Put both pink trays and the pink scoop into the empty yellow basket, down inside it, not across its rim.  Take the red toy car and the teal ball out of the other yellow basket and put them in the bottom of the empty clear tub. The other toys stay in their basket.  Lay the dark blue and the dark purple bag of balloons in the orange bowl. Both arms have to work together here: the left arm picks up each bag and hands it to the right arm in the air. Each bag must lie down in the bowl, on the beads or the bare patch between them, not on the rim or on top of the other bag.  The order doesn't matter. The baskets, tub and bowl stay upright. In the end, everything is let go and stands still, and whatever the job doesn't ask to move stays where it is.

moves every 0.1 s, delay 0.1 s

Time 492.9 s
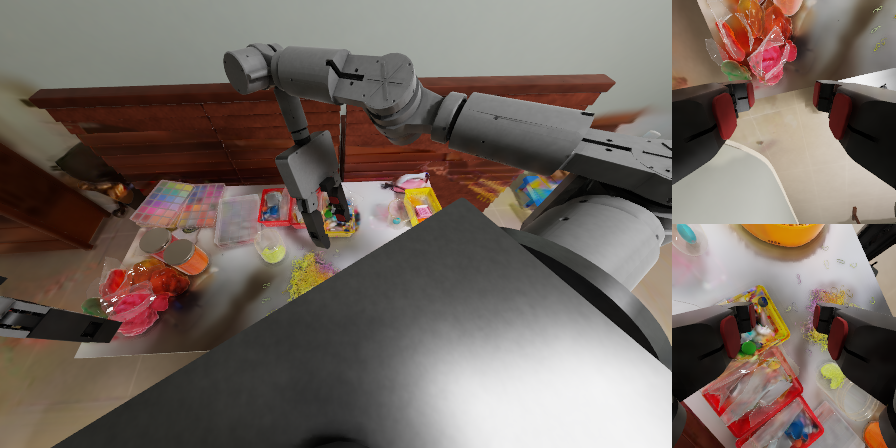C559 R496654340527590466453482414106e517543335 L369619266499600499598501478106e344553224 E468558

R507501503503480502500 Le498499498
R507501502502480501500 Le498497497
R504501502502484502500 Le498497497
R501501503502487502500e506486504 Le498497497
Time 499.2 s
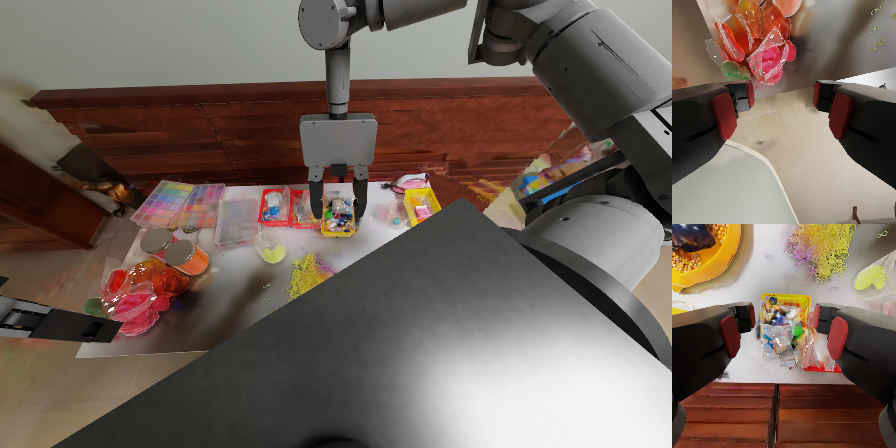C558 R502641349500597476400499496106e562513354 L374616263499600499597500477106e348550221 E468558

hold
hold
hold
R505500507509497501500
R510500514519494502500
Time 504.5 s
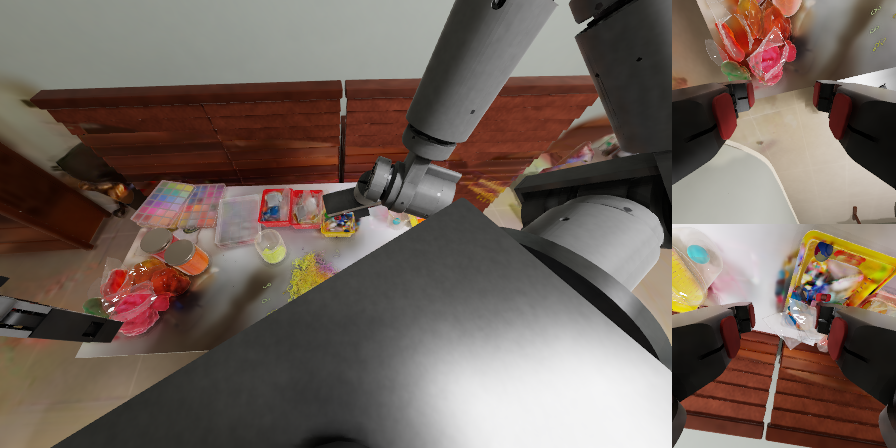C558 R516652361501586552403512481106e541495318 L374616263499600499597500477106e348550221 E468558

R504501489497511499500
R504501489496511499500
R504501489496510500500e503506515
R503501489496509500500
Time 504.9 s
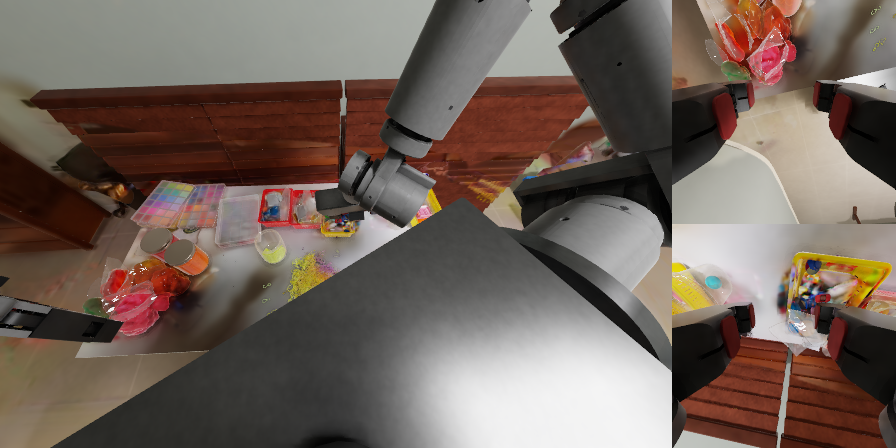C558 R517652357509588546401513495106e540497321 L374616263499600499597500477106e348550221 E468558

R502500494498505500500
R501500498
R501500500
hold
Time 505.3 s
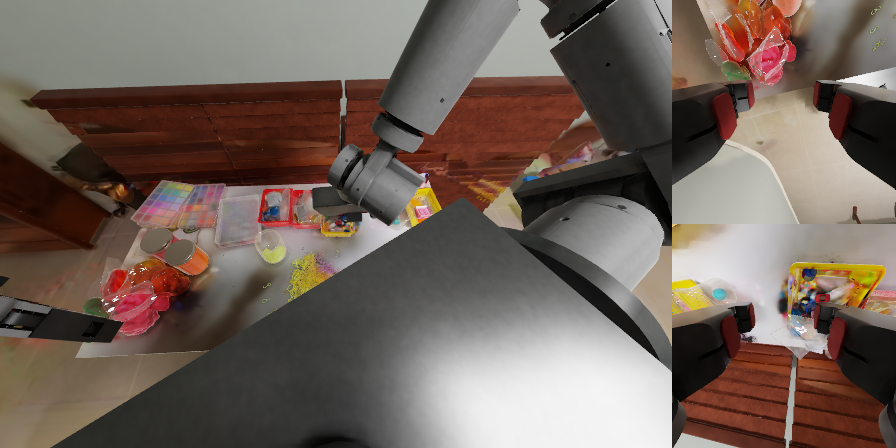C558 R518653355512589543401512501106e541498324 L374616263499600499597500477106e348550221 E468558

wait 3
R500489502
R499480503
R489474498490500503500
R480473492479500505500
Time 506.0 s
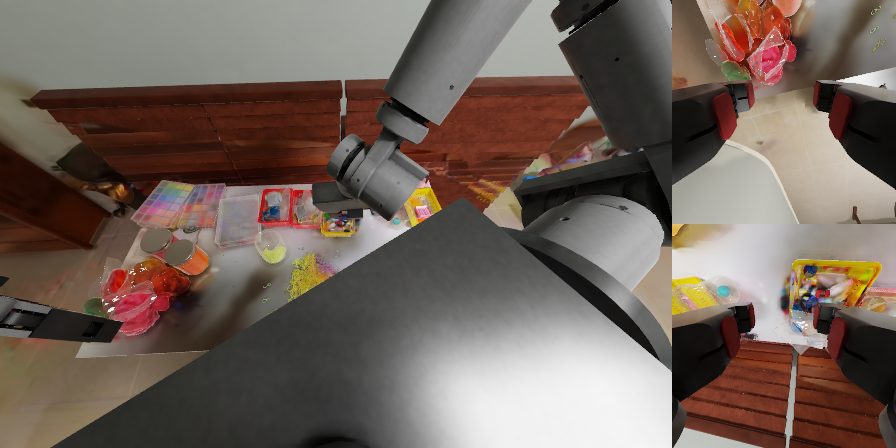C558 R518648354511591540401513500106e545497327 L374616263499600499597500477106e348550221 E468558

R471481490474502507500
R467491485471502508500e538526547
R477502488479501506500
R487509493489501503500
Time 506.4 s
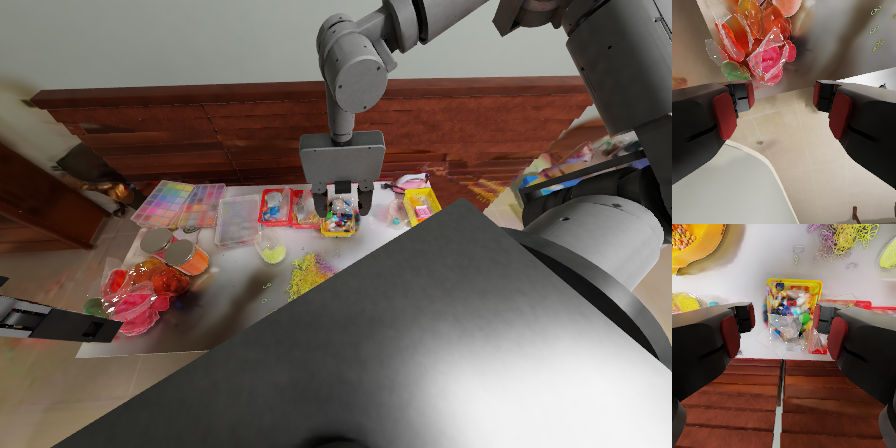C558 R505641350502600507400502498106e563501345 L374616263499600499597500477106e348550221 E468558

R495507497496500501500
R498502499
hold
hold
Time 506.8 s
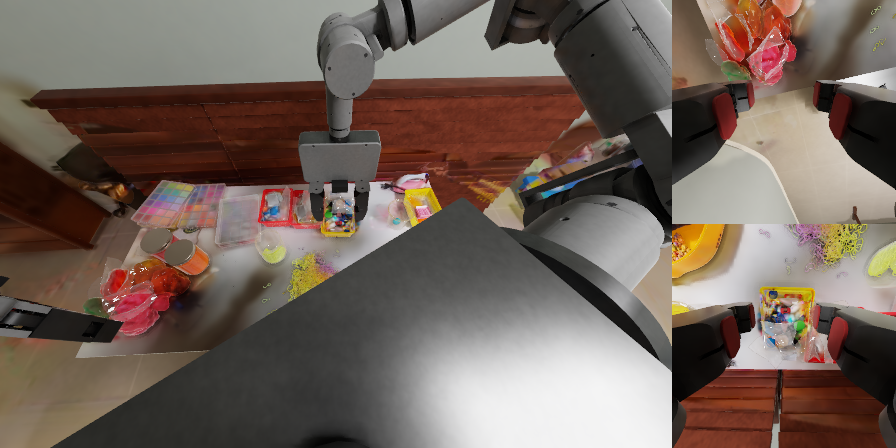C558 R503644349501600500400501498106e564505349 L374616263499600499597500477106e348550221 E468558

hold
R500505500500500500478
R499509500500500500478
R498511500500500500491
R498512500500500500477
R499512500500500500485e492501497
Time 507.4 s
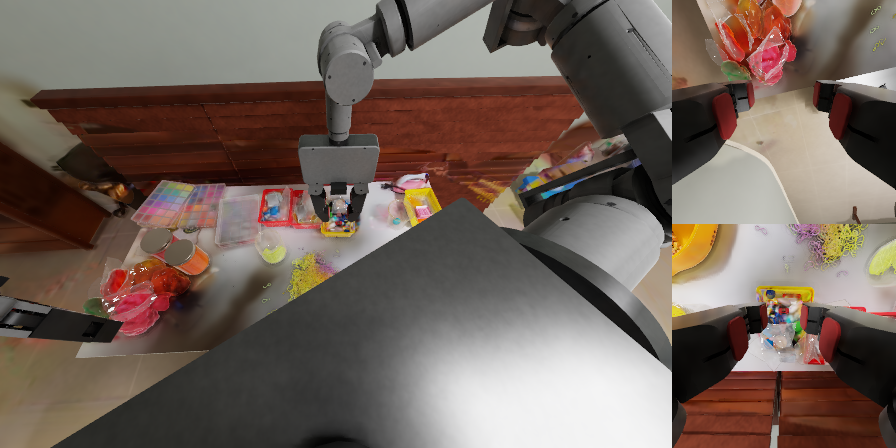C558 R502647349500600499400500499053e563506349 L374616263499600499597500477106e348550221 E468558

R499512501500500500505e492501497
R500514500
R500515500
R500513500500500500516
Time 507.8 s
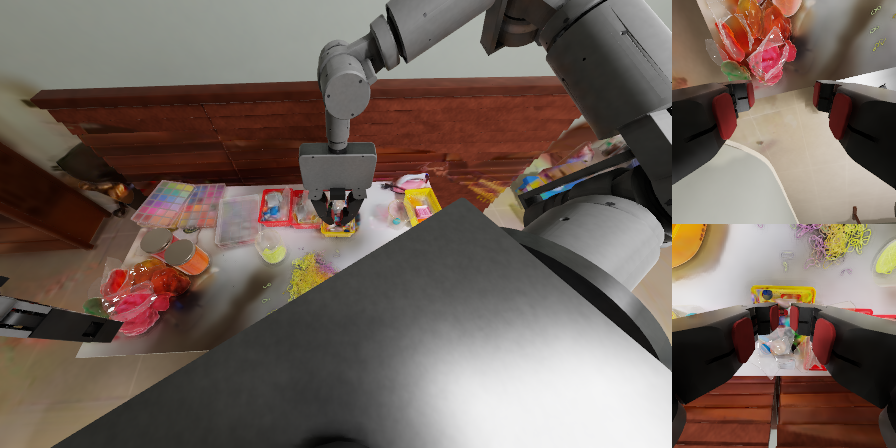C558 R502652349499600499400499499042e561507349 L374616263499600499597500477106e348550221 E468558

R500511500500500500491
R500506500500500500511
R500502500500500499505
hold
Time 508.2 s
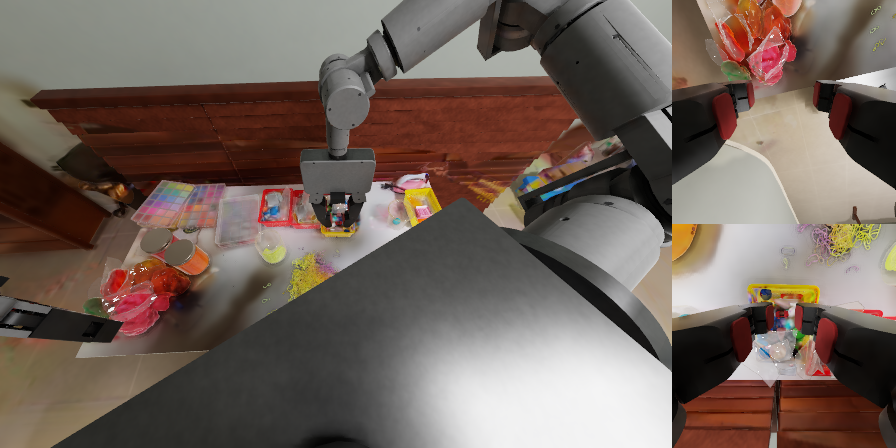C558 R502656349500600499400500499033e560509350 L374616263499600499597500477106e348550221 E468558

R500500500500500500516
hold
hold
R500500500500500500518
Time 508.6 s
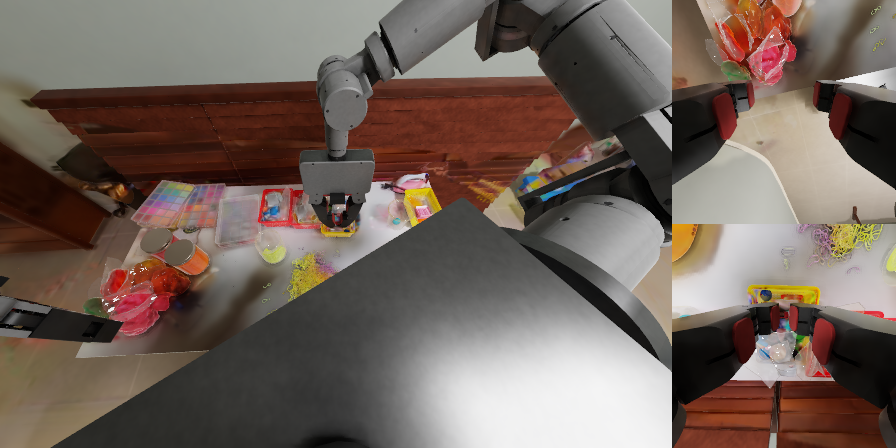C558 R502656349501600499400501498038e559509350 L374616263499600499597500477106e348550221 E468558

hold
R501500500500500500512
hold
hold
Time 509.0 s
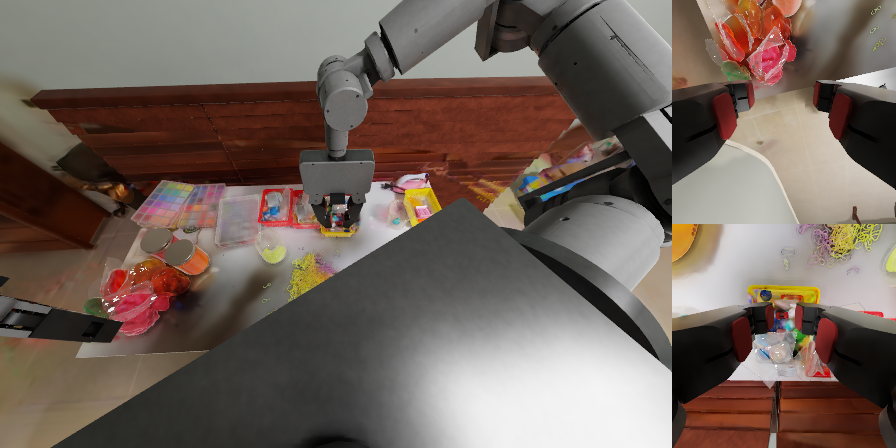C558 R502656348500600499400500498033e559509350 L374616263499600499597500477106e348550221 E468558

R500500500500500500518
hold
R500499500500500500505
R500499500500500500518
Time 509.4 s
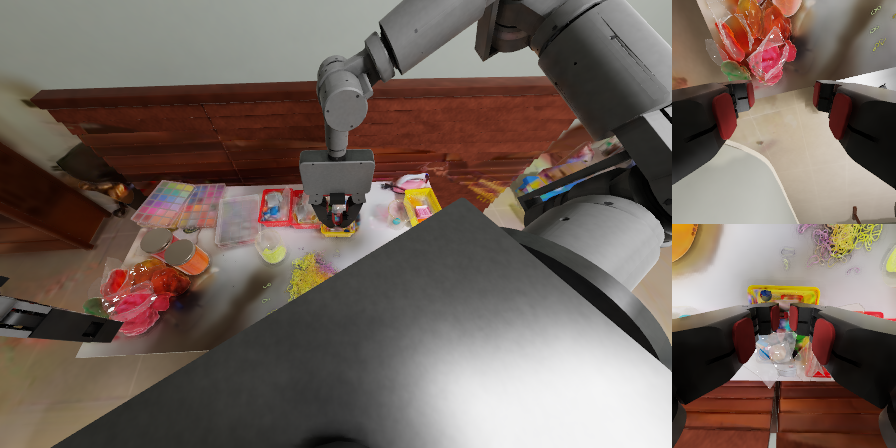C558 R502656348501600499400500498038e559509350 L374616263499600499597500477106e348550221 E468558

hold
R500500500500500500517
hold
hold
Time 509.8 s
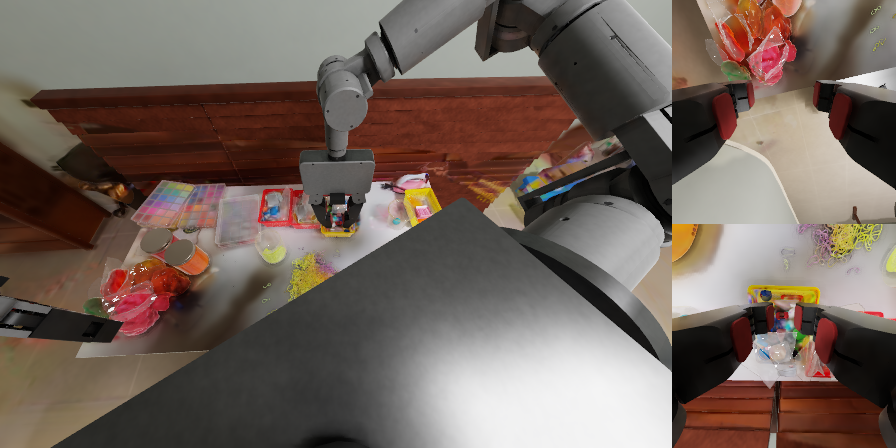C558 R502656348500600499400500498033e559509350 L374616263499600499597500477106e348550221 E468558

R500500500500500500520
hold
R500499500500500500508
R500499500500500500509
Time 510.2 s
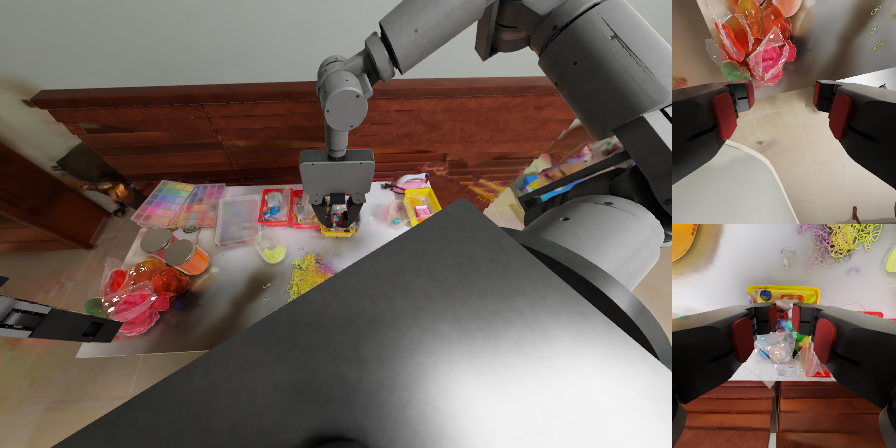C558 R502656348500600499400500498043e559509350 L374616263499600499597500477106e348550221 E468558

hold
R500500500500500500518
hold
hold
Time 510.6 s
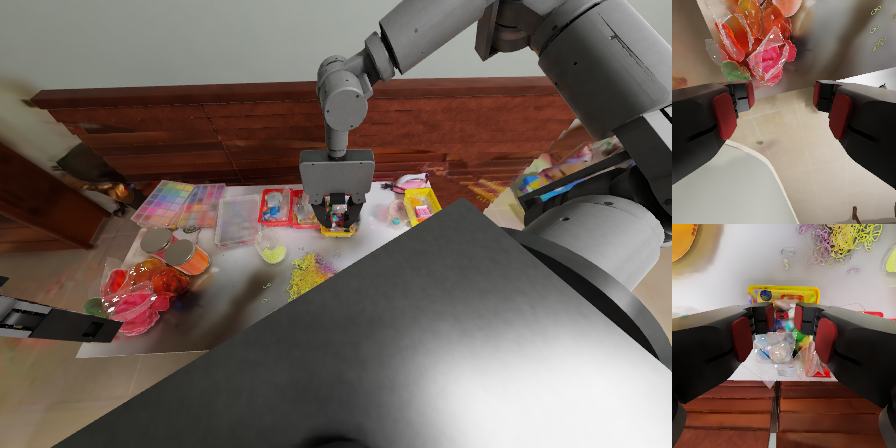C558 R502656348500600499400500498031e559509350 L374616263499600499597500477106e348550221 E468558

R500500500500500500521
hold
R500501500500500500508
R500502500500500500508
